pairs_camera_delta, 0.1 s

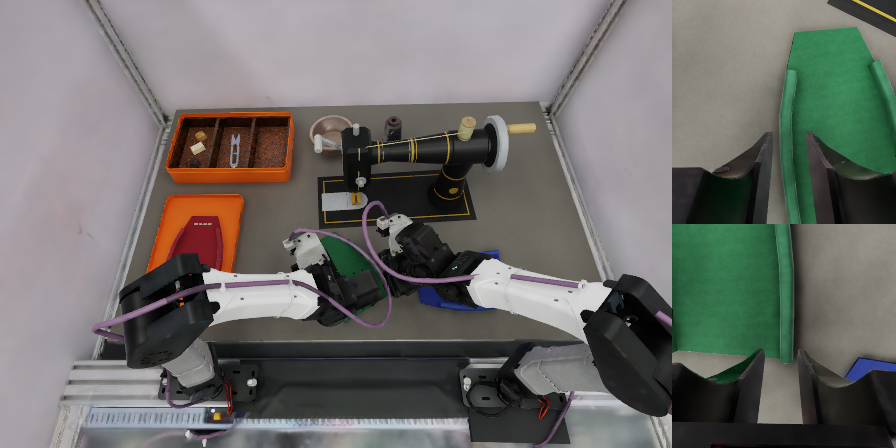R 123 125 858, -40 3 92, 84 -39 38, 28. L -33 117 861, -21 -34 92, 89 -46 3, 28. Camera 858, -4 -49 -87

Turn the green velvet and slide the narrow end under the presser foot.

R: position x=-2 y=+2 z=+10 rotation rx=+0.3 ry=-0.4 rz=+0.3 grip=+1 | L: position x=+2 y=+10 z=+15 rotation rx=-0.4 ry=+0.3 rz=+0.3 grip=+1
